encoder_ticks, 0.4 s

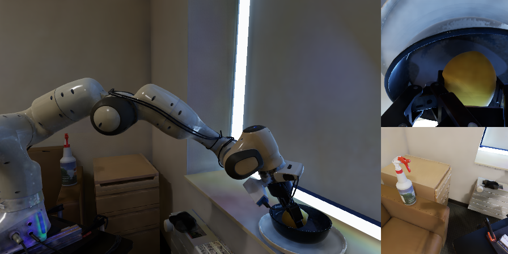R joints -68 65 7 -61 -5 152 -1, 403 -783 105, 25 -37 -89, 88 47 6, 59. Camera -398 -782 516, 89 43 -14, 43 -90 0
1278,2790,2130,1354,1986,3778,2037,59

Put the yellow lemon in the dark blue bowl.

1280,2854,2137,1451,1983,3760,2014,72
